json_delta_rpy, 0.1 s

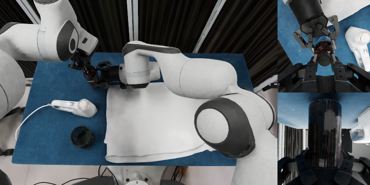R 563 248 108, -1 97 -25, -100 -1 0, 60. L 563 245 215, 0 0 -100, -93 36 0, 26. Camera 191 -2 857, 37 2 -93, 6 -100 0

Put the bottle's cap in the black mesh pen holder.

{"right": {"grip": 0.24}, "left": {"grip": 0.00}}
